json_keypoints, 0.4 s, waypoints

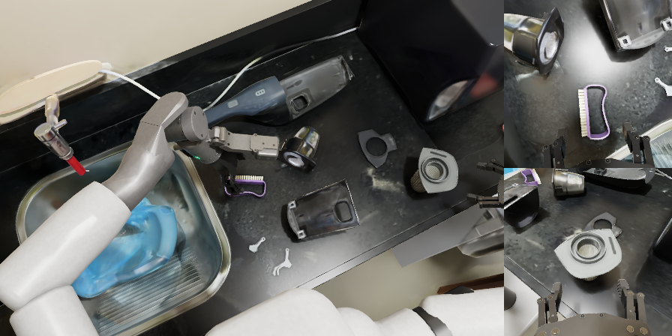R 181 -544 122, 66 56 -49, 65 -76 0, 71. L 418 -89 99, -17 -35 -92, -89 45 0, 71. Camera 112 21 997, 32 -14 -94, -41 -91 0
{"right": {"points": [100.8, -611.4, 180.9, 151.1, -509.1, 122.0, 210.0, -578.7, 121.9]}, "left": {"points": [438.2, -47.3, 209.4, 377.2, -68.3, 98.4, 458.7, -109.2, 98.8]}}

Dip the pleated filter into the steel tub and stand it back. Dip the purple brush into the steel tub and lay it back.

{"right": {"points": [101.7, -611.9, 184.1, 151.4, -509.0, 125.3, 211.1, -579.3, 125.0]}, "left": {"points": [438.6, -46.7, 211.5, 377.1, -67.2, 100.5, 459.4, -108.6, 100.8]}}
